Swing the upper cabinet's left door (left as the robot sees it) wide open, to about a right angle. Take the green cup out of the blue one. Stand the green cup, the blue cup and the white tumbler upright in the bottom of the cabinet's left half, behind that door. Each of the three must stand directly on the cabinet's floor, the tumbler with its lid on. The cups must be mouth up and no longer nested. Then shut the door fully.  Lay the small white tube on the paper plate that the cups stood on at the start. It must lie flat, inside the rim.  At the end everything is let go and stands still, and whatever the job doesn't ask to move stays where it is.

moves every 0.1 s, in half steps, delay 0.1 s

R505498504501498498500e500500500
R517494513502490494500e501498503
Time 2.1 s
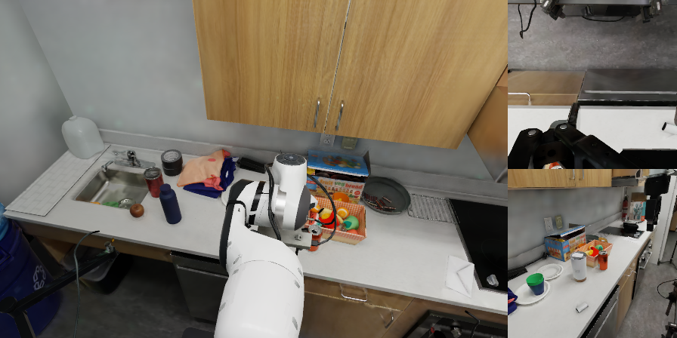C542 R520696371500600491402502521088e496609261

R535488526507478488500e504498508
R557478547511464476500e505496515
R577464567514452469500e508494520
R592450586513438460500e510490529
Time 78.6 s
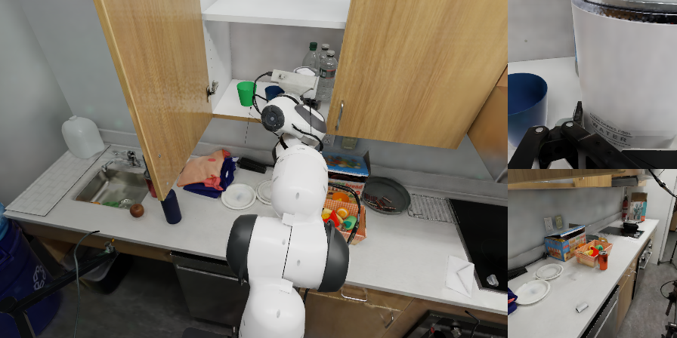C542 R546629491538530587592500460081e515615323

R520508567
R516508559
R511502545
R509504533
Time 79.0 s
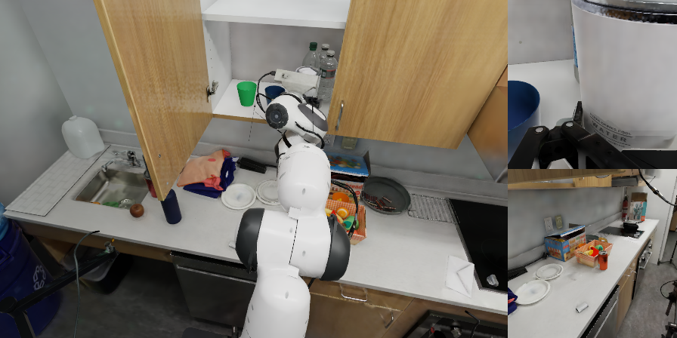C542 R549632498538530588592500460081e518619329

R506504524
R504506518
R503508516
R503508514
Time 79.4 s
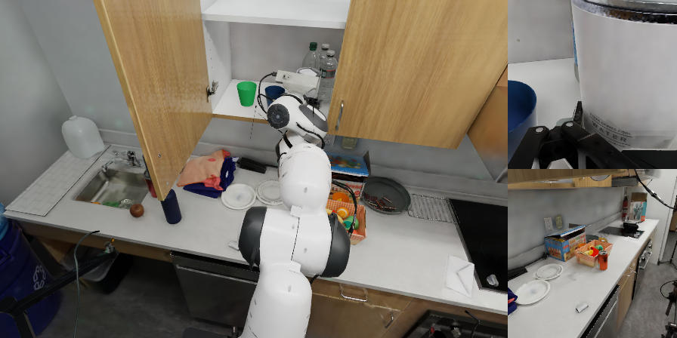C542 R549635499537531588592500461081e519621332

R505508515
R506504513
R506502513
R505502510
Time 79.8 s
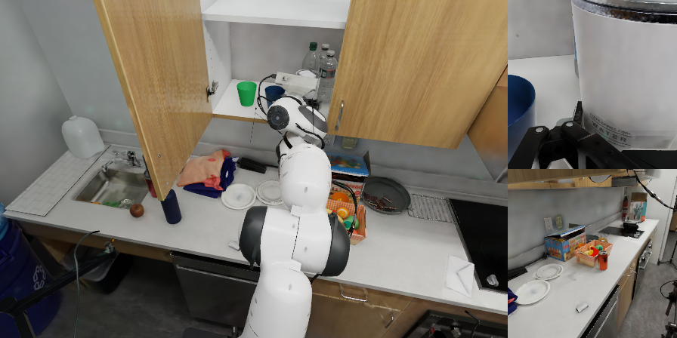C542 R549636500537531587592499461081e519622332

R505502510
R503502510
R503502510
R503502510
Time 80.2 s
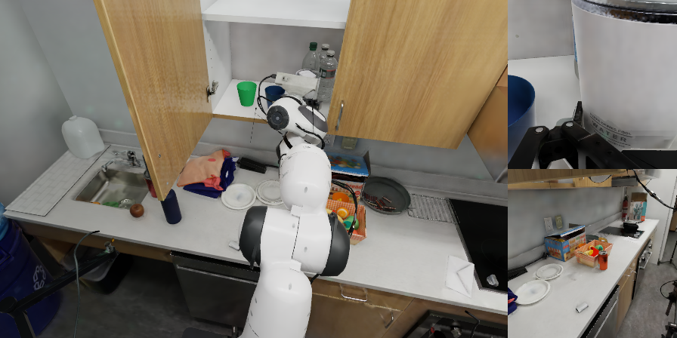C542 R549636500538531587592499461081e519622333

R503502510
R504502508
R502502505
hold
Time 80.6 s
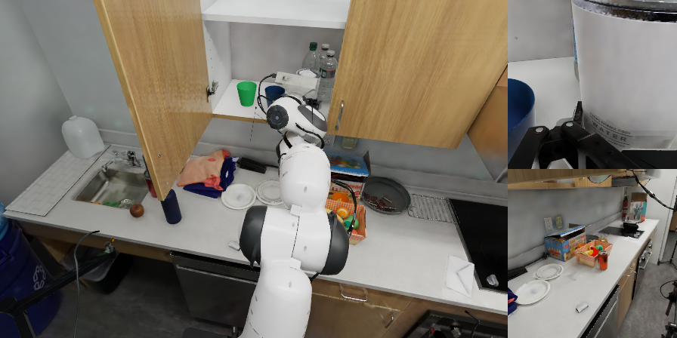C542 R549636501538530587592500460081e519623334

hold
hold
hold
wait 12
R500500500497500501514
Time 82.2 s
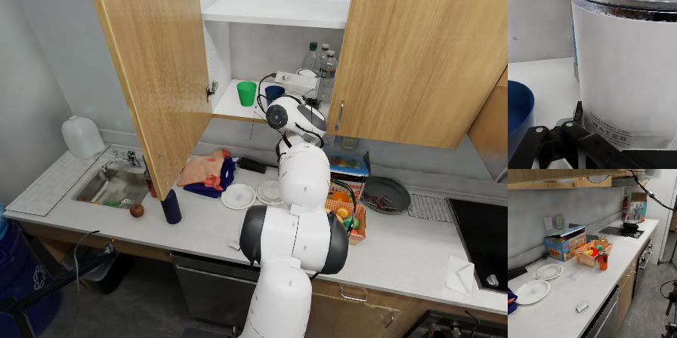C542 R550636502539530587591500460081e519623334

R499500502497500501507
R490500481497500501507
R478498462
R465498434
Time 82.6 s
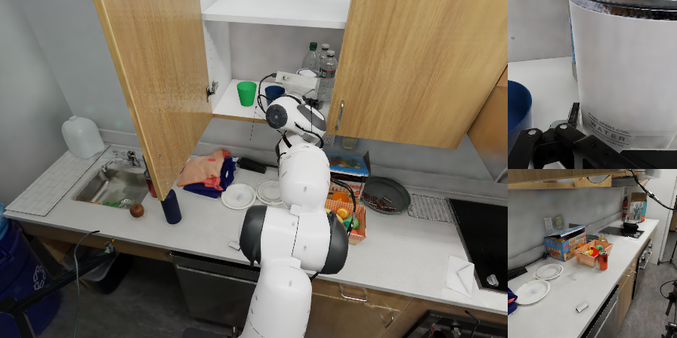C542 R550636501539531587591500459088e518622333

R455498409
R451498392
R450500381
R451502375
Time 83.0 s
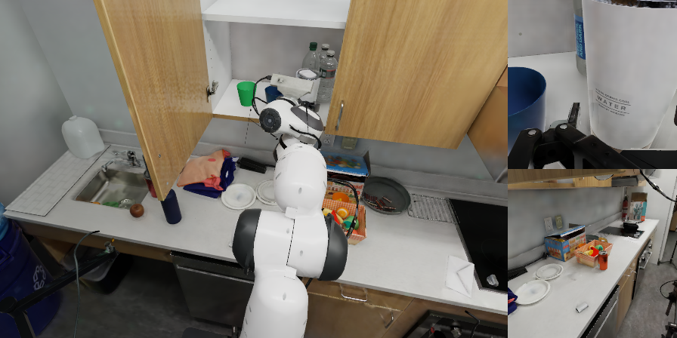C542 R545635494540531586591500458088e515617327

R460506395
R460510395
R457510397
R453510391
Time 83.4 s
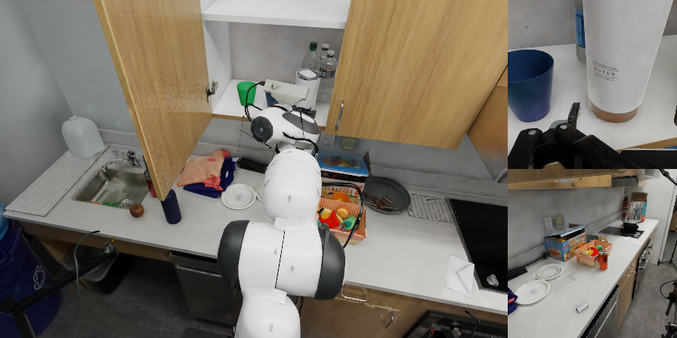C542 R539634480541531586590500457088e509610314

R460508406
R457504403500496500460
R452504401500494500460
R446502394499494502460
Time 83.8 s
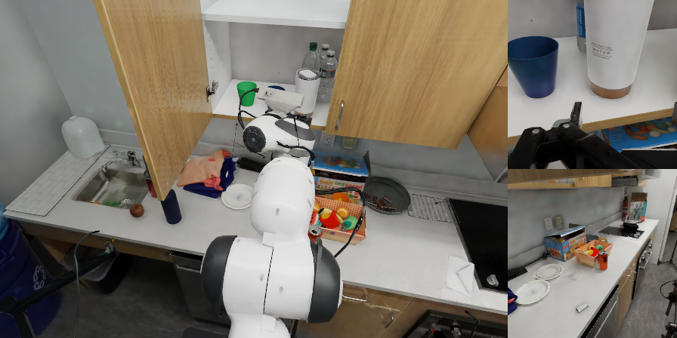C542 R534634469541530586590499457076e504607303

R453502410499494502460
R448498410499496502460
R443496408499496502460
R433496405499496504460
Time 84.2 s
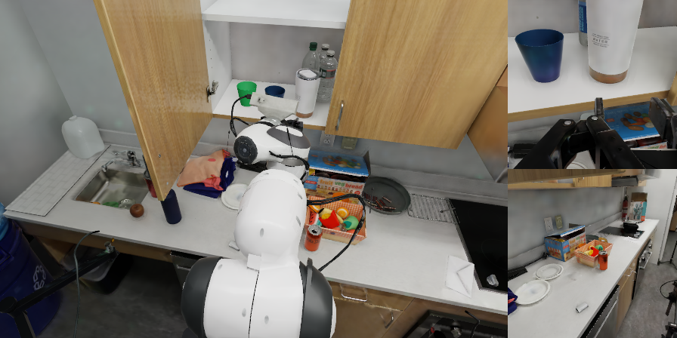C542 R530633459541530586591499458044e500605294

R445498420499496504461
R444496415497498501470
R447494414497498501479
R441490407496498499488
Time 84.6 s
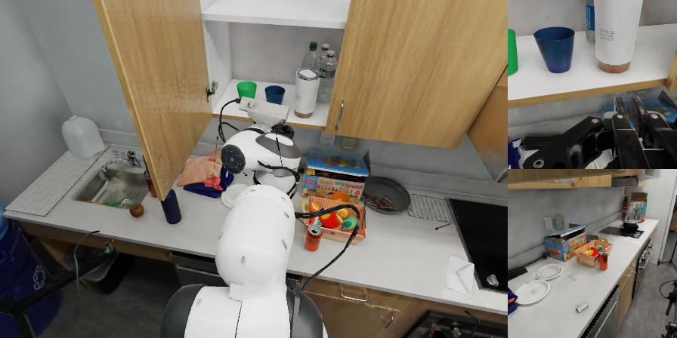C542 R521630449539530587591501458002e495605282

R452492422
R452492418
R450492415
R444492409496500499500
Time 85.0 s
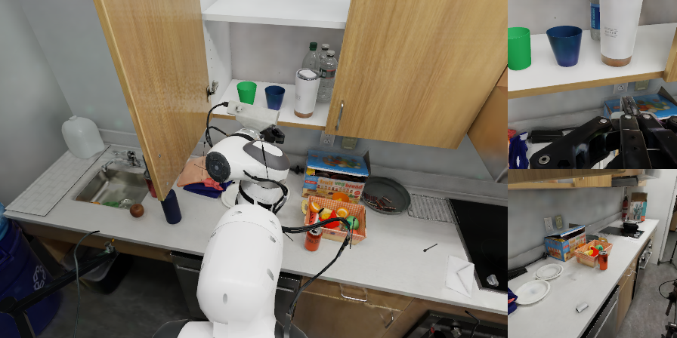C542 R514628440539529587591501458000e492606272

R454494423
R453494420
R452492418
R445492413
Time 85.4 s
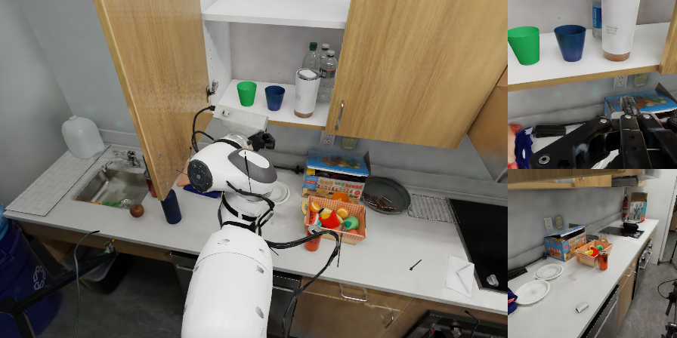C542 R506625429541529587590502457000e491609260

R454494428
R453494425
R452494422
R443492417494498498500
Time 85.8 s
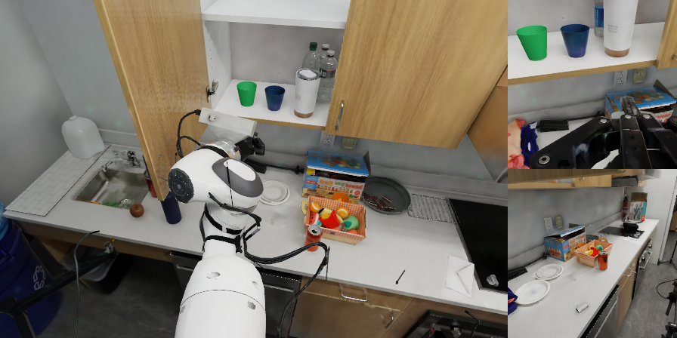C542 R500622421541529587590502457000e492612252

R452494429494498498500
R449494425
R447494425
R440492420494498498500
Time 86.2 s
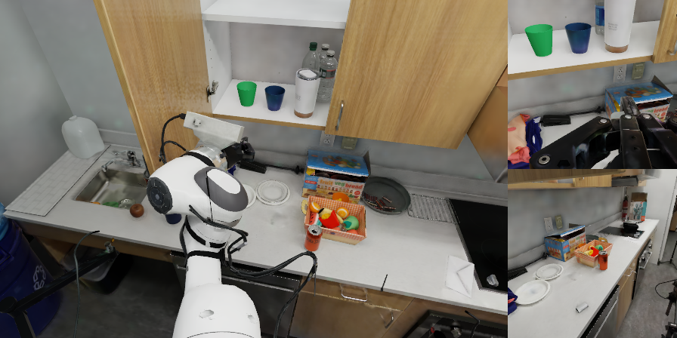C542 R493619411541529586590502456000e495617243

R451496432494498498500
R449494430495496496500
R447494429495496496500
R441492423494496498500
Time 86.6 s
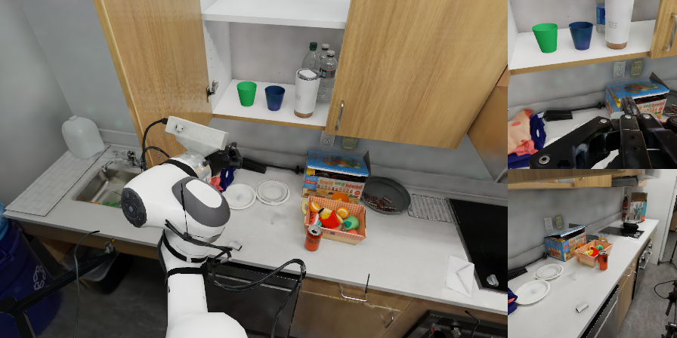C542 R486616400542529586590502456000e498621236

R450496434494496498500
R450494434495496496500
R451494437495496496500
R451496441495498496500
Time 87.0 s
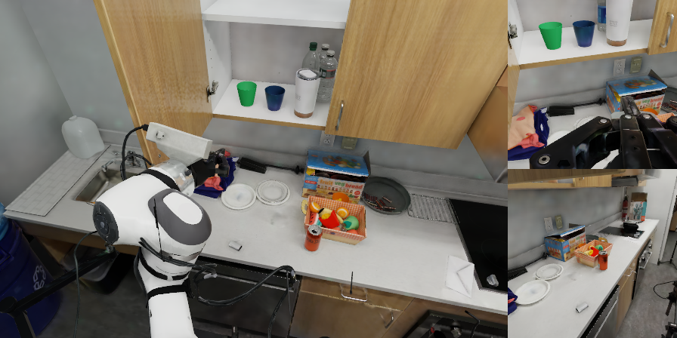C542 R479614391542529586589502455000e500625231

R454494446494496498500
R462494458494496498500
R466492466494496498500
R469494474494496498500
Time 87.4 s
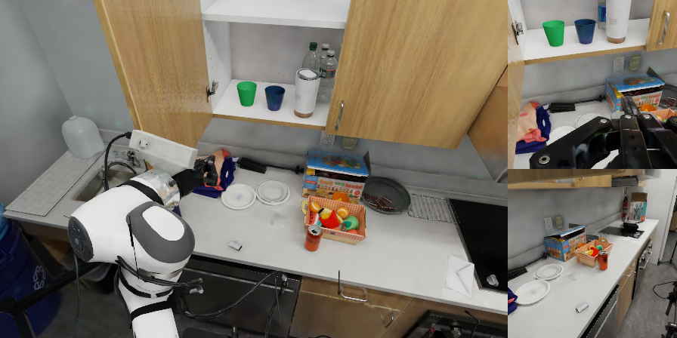C542 R475613384542529586589502455000e502628228

R470496478494496498500
R472496479494496498500
R473496481494496498500
R475496482495496496500
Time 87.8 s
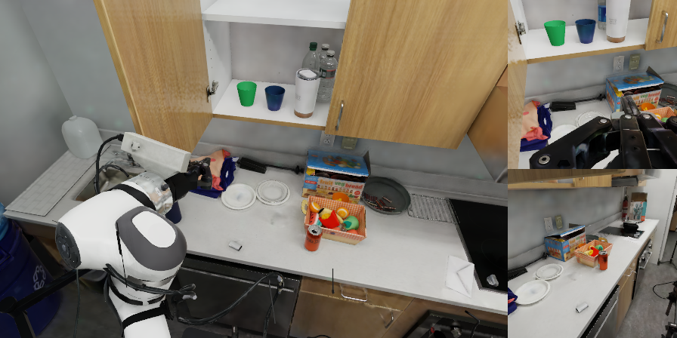C542 R472612381543529586589502455000e503629227

R475498482495496496500
R476498485494496498500
R479500488494496498500
R482500491494496498500
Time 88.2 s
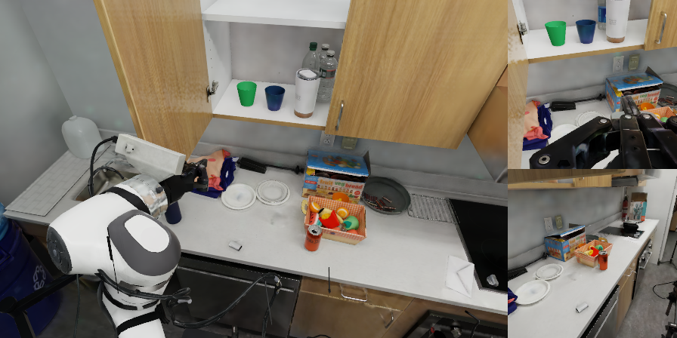C542 R471612379543529586589502455000e503629227

R485502494494496498500
R484502496494496498500
R484502496494496498500
R484502496494496498500
R486502497494496498500
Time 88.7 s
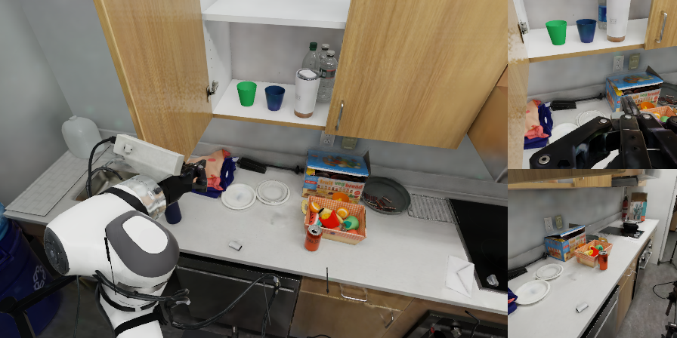C542 R470612379542529586589502455000e503629227

R492500499
hold
hold
hold
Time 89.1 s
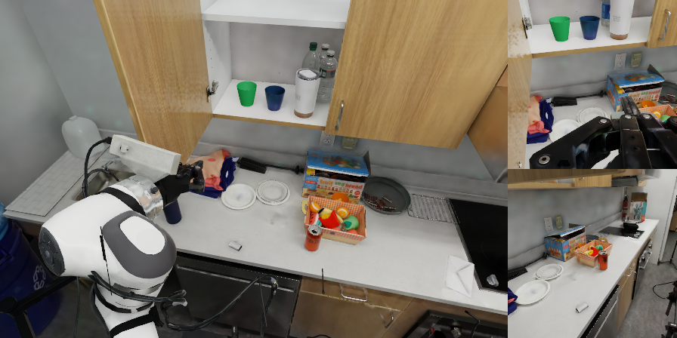C542 R469612378541531586590500456000e503630226

hold
R473494498
R443488492
R417484488
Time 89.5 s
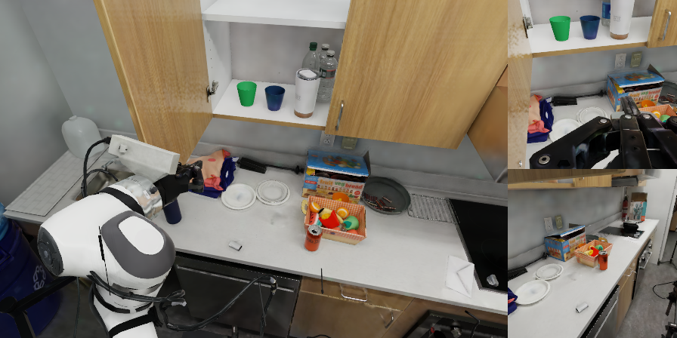C542 R466611377541531586590500457000e502629227

R404480488
R403480491
R428482499503504503500
R429484508502506505500
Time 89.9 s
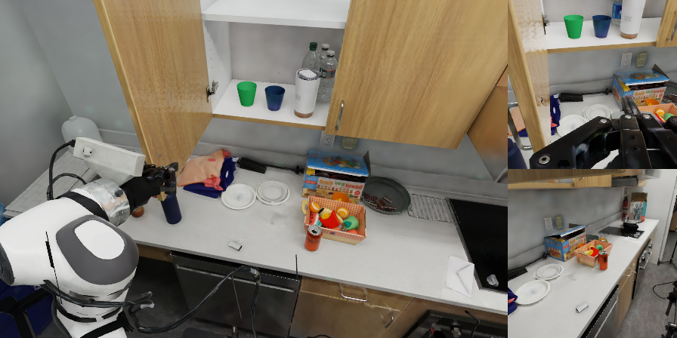C542 R454609374541531586591498458000e500627229

R425486513502510505500
R412486514502510505500
R426488515502510505500
R423490523502510505500
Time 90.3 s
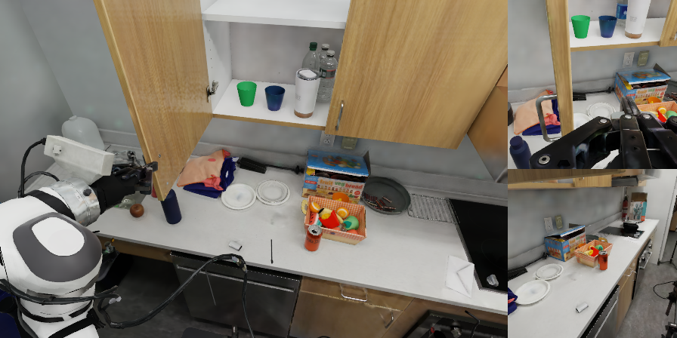C542 R441608373543530585590497456000e493623235

R421490528502512505500
R410490530504514506500e420472571
R426490528504512506500e433478560
R427490541504512508500
